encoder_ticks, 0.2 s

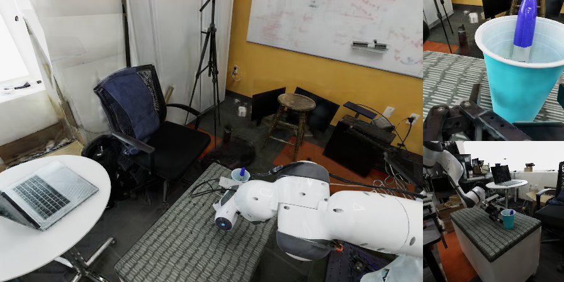R joints 25 82 -37 -90 -67 145 -21, 591 -277 54, 21 -91 -36, -97 -23 0, 88. Camera 360 471 951, 38 -68 -62, -85 -52 6
2332,2987,1624,1018,1283,3695,1804,88

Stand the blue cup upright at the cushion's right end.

2386,2906,1643,928,1288,3666,1804,88
